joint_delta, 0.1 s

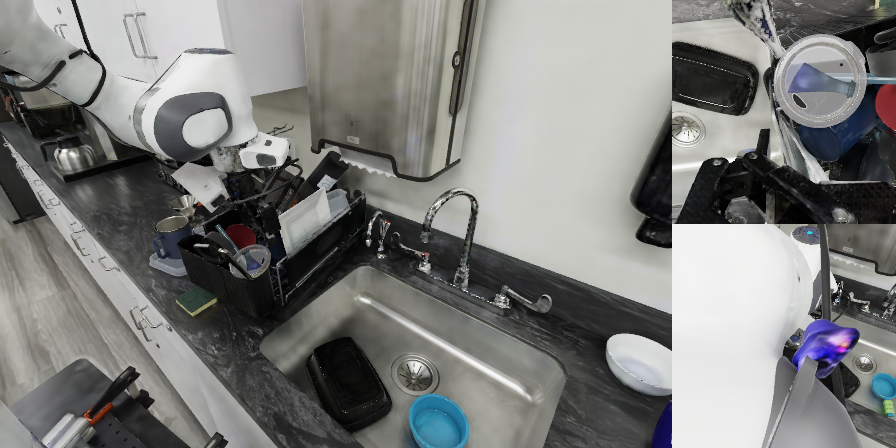R joints 7 -11 -10 -145 1 141 13, 477 -13 375, 13 3 -99, 29 95 7, 87. Camera 71 -458 740, 73 46 -51, 52 -85 -3

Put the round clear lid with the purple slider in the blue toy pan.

R505518494495513522485501
